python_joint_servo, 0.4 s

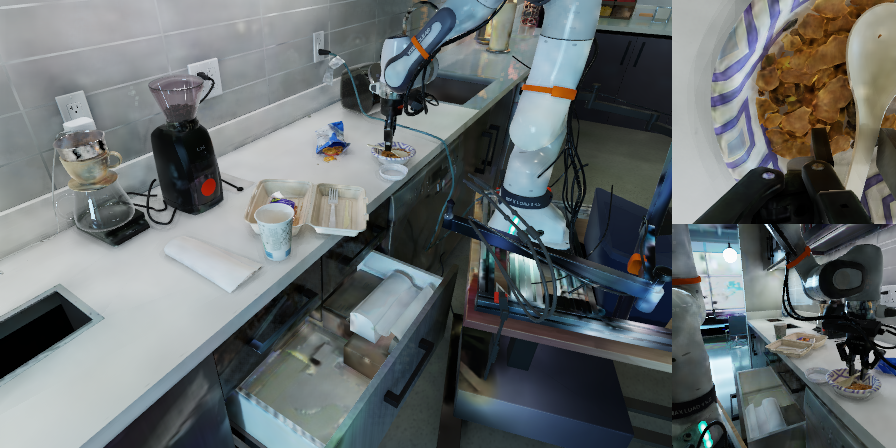R joints -19 -1 -7 -143 0 144 -32, 421 -201 48, 1 0 -100, -9 100 0, 26. Camera 173 1139 630, 26 -79 -56, -95 -31 0
arm.servo_j([-0.332, -0.016, -0.117, -2.503, 0.008, 2.505, -0.552])
arm.gripper.move(0.026)

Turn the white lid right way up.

arm.servo_j([-0.331, -0.055, -0.114, -2.505, 0.001, 2.468, -0.542])
